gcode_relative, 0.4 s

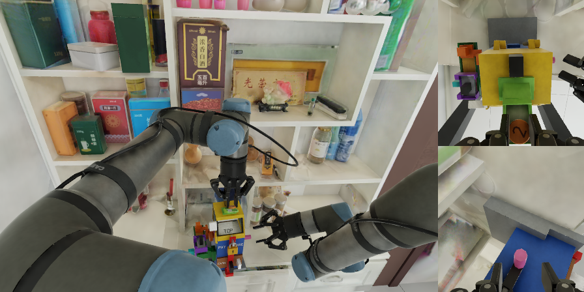R 476 -108 111, 25 77 -58, -86 -9 -50, 44. L 447 5 300, -9 -1 -100, 9 -100 0, 23. Camera -95 108 817, 86 -9 -50, -8 -100 3

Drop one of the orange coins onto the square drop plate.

T1 G91 G1 X0.0 Y0.0 Z0.0 A0.0 B0.0 C0.0 S44.1
T2 G91 G1 X-0.8 Y-0.1 Z-2.4 A0.1 B0.0 C-0.5 S0.0
